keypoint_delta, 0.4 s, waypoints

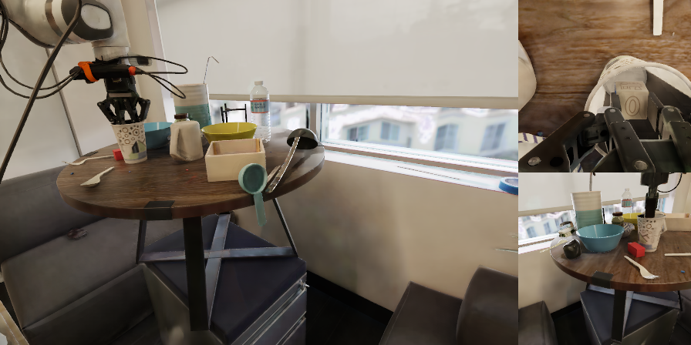R -372 147 738, -1 100 0, -100 -1 -1, 30. Camera 231, -2 36 93, 100 5 0

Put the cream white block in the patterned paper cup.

R499499499470499499530500500
